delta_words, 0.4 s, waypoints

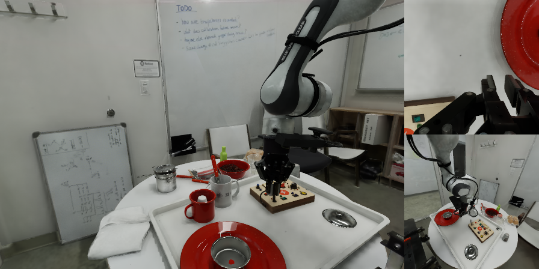R 200 314 523, -10 97 -23, -95 -16 -28, 16. Camera 450, -1 25 97, 100 4 0

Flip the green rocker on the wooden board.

R right 39 down 2 away 47 tipaway 6 ccw 10 tipright 2 close 5
